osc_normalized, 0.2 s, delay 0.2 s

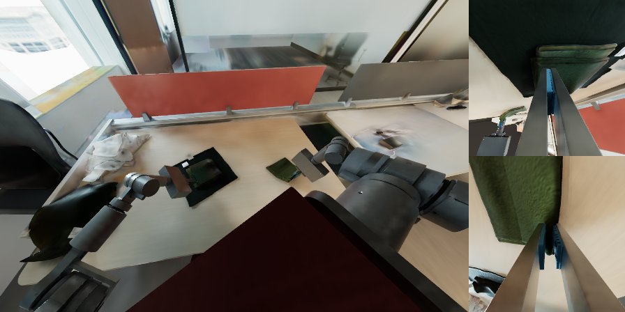R 178 -539 64, 20 5 -98, -98 0 -21, 9. L 452 -51 71, 17 -54 -83, 98 5 17, 0. Base. Head -34 50. Camera 46 -43 694, 53 -36 -77, -56 -83 0

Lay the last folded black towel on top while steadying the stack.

[0.126, -0.078, 0.263, 0.198, -0.079, -0.025, 1.00, 0.000, 0.000, 0.000, 0.000, 0.000, 0.000, 1.00, 0.000, 0.000, 0.000, 0.000, 0.000]
